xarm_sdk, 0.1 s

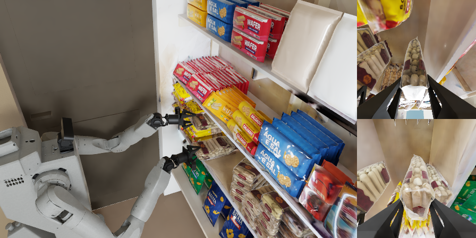R 782 -77 100, 99 13 0, 0 1 -100, 50. L 779 -5 284, 95 -30 -1, 1 0 100, 51. Camera 213 -1201 1185, 30 77 -56, 93 -37 0
right.set_servo_cartesian([781.5, -77.1, 100.4, -89.8, 0.3, -82.4])
right.set_gripper_position(471)
left.set_servo_cartesian([779.2, -5.4, 283.6, 90.7, 0.1, 72.3])
left.set_gripper_position(477)

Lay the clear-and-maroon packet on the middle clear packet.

right.set_servo_cartesian([781.7, -43.6, 89.9, -90.1, 0.4, -82.5])
right.set_gripper_position(403)
left.set_servo_cartesian([779.2, -5.3, 283.5, 90.7, 0.1, 72.3])
left.set_gripper_position(435)
